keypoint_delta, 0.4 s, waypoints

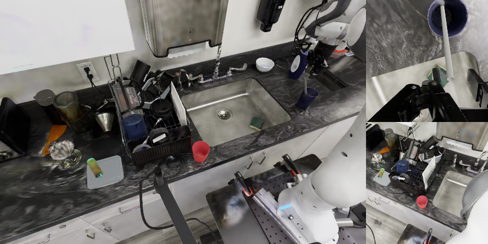R 617 583 770, 3 100 1, 6 1 -100, 38. Camera 810, 0 78 63, 100 0 0

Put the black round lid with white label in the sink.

R450440481498500548502500448
